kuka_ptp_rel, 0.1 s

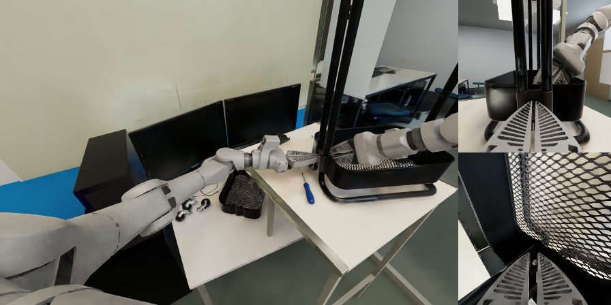R joints 73 -59 -156 -94 -154 -22 -10, 645 -175 106, 49 60 -63, -70 -16 -70, 12. L joints 6 22 55 -51 -45 -14 -54, 641 -130 105, 22 -97 -7, -98 -22 0, 3. Base. Head 13 36. Camera 45 35 548, 79 22 -58, 20 -98 -9

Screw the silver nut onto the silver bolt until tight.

R: PTP_REL {A1 -0.02, A2 -0.04, A3 0.07, A4 0.03, A5 0.00, A6 0.00, A7 -0.07}
R: GRIP(11.8)
L: GRIP(3.2)
